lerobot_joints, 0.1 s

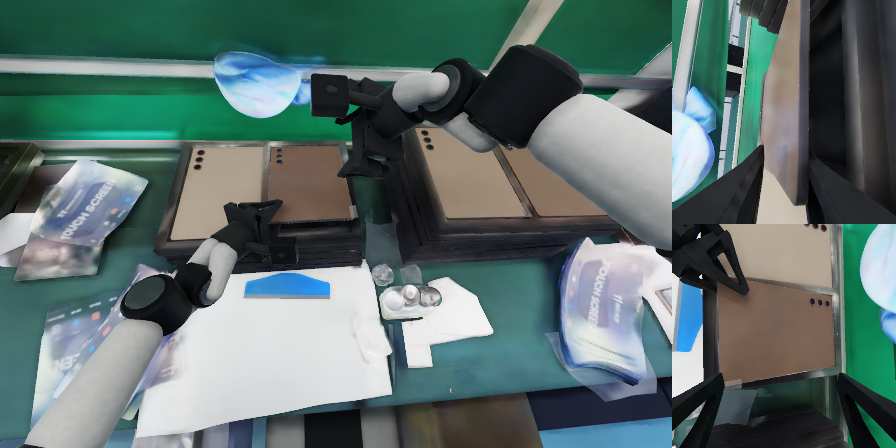R joints -50 20 -45 -80 -6 27 -57, 595 18 309, 25 49 -83, 96 1 29, 89. L joints -8 33 -21 -84 -45 -22 -9, 561 135 169, 74 -57 -35, -47 -6 -88, 29. Camera 291 76 624, 46 -10 -88, -6 -99 9
{"right_j1.pos": -50.5, "right_j2.pos": 19.6, "right_j3.pos": -45.4, "right_j4.pos": -80.1, "right_j5.pos": -6.2, "right_j6.pos": 26.6, "right_j7.pos": -56.5, "right_grip.pos": 99, "left_j1.pos": -8.0, "left_j2.pos": 33.1, "left_j3.pos": -21.0, "left_j4.pos": -84.5, "left_j5.pos": -44.7, "left_j6.pos": -21.7, "left_j7.pos": -9.3, "left_grip.pos": 32}

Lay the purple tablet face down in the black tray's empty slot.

{"right_j1.pos": -50.5, "right_j2.pos": 19.6, "right_j3.pos": -45.4, "right_j4.pos": -80.1, "right_j5.pos": -6.2, "right_j6.pos": 26.6, "right_j7.pos": -56.5, "right_grip.pos": 99, "left_j1.pos": -6.6, "left_j2.pos": 35.9, "left_j3.pos": -21.8, "left_j4.pos": -87.8, "left_j5.pos": -41.3, "left_j6.pos": -19.9, "left_j7.pos": -12.0, "left_grip.pos": 33}
